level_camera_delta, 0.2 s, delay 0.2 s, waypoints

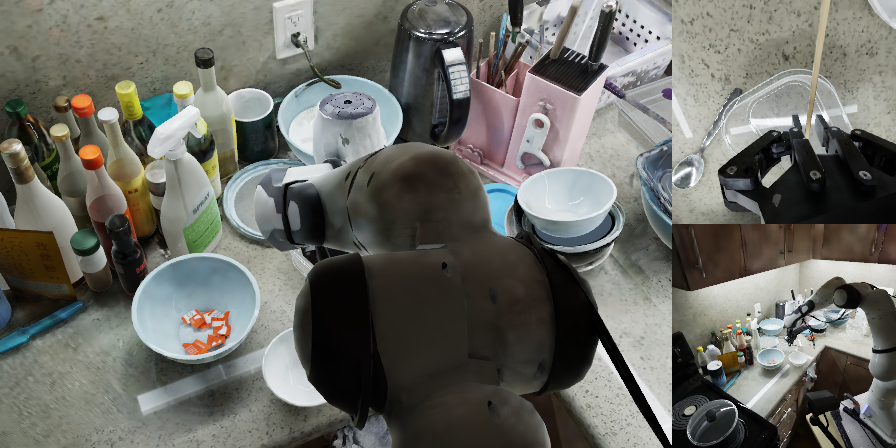R 14 971 712, 0 100 0, -97 0 -23, 23. Camera 1017, 0 77 64, 100 0 0

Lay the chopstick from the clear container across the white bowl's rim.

R500500500500499500498
